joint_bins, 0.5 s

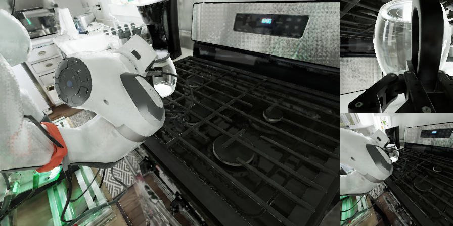R joints -122 60 60 -148 -148 206 40, 368 -37 153, 69 62 -38, -66 75 2, 21. Camera 114 -512 377, 44 67 -60, 78 -62 -13

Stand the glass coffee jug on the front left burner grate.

129 126 126 127 132 129 122 1
